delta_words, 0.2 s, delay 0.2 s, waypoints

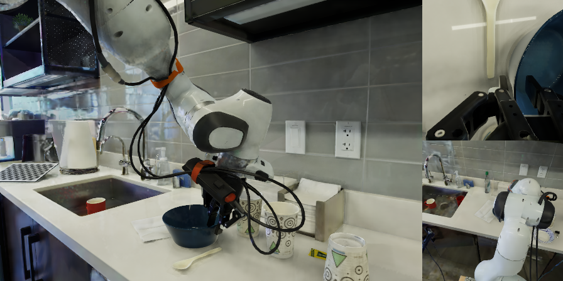R 5 280 664, -26 92 29, -62 -39 69, 24. Camera 343, 0 10 100, 100 2 0

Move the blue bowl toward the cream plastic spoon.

R right 1 up 3 away 2 tipaway 0 open 1
